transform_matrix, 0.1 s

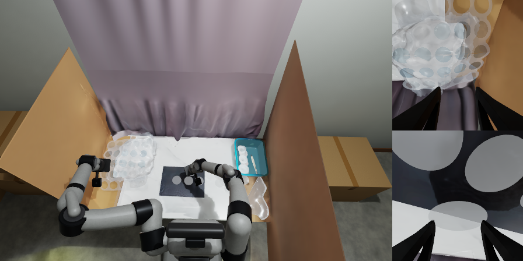R 473 21 44, 31 13 -94, -41 91 -1, 53. L 376 497 308, 34 8 -94, -2 100 8, 40. Camera -103 13 1387, 56 -2 -83, 0 -100 2
right matrix: -0.861 -0.406 0.306 0.473 -0.384 0.914 0.130 0.021 -0.333 -0.006 -0.943 0.044; gripper: 0.053
left matrix: -0.939 -0.022 0.344 0.376 0.007 0.996 0.083 0.497 -0.345 0.081 -0.935 0.308; gripper: 0.040

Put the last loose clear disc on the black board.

right matrix: -0.854 -0.420 0.307 0.462 -0.390 0.908 0.154 0.057 -0.343 0.012 -0.939 0.044; gripper: 0.042
left matrix: -0.938 -0.022 0.345 0.376 0.007 0.996 0.083 0.497 -0.346 0.081 -0.935 0.308
